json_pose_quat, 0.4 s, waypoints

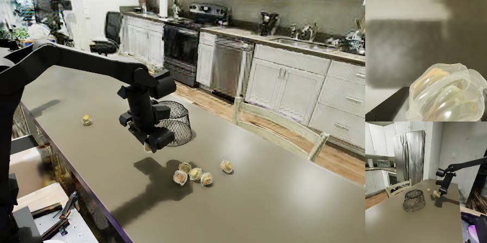R 392 -26 99, 18 -1 -98, 3 -100 2, 35. Camera 59 -506 517, 60 63 -49, 74 -67 5
{"arm": {"position": [0.392, -0.026, 0.099], "rotation": [0.006, 0.996, 0.018, 0.090], "gripper": 0.035}}

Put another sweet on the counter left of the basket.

{"arm": {"position": [0.410, 0.131, 0.113], "rotation": [-0.014, 0.970, 0.200, 0.139], "gripper": 0.034}}
